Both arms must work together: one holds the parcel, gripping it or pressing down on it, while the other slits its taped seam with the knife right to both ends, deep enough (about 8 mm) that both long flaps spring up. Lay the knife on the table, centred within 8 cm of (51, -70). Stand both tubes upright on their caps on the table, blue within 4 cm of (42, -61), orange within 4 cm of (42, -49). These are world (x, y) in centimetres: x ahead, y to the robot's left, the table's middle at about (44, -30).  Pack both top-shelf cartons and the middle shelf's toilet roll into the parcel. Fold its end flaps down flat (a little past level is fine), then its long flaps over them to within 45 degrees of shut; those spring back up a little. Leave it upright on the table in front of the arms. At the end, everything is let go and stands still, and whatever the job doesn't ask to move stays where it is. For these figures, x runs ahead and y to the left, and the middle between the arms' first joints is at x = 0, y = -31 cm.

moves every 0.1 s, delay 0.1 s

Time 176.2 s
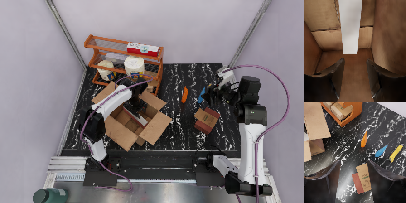C559 R558657359447542574581499559049 L475712358499600506563496578044

L499442504504495493500
L502441508505495495500
L502443511506495496500
L505455521510493497540
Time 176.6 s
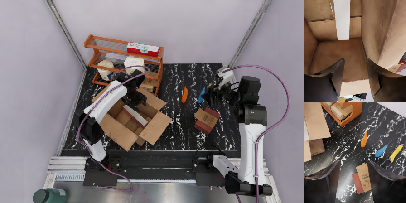C559 R558657359447542574581499559049 L477696360506599513560486579044

L508469530512492498540
L509484534512491500533
L510487541514490500506
L514483547518489498500
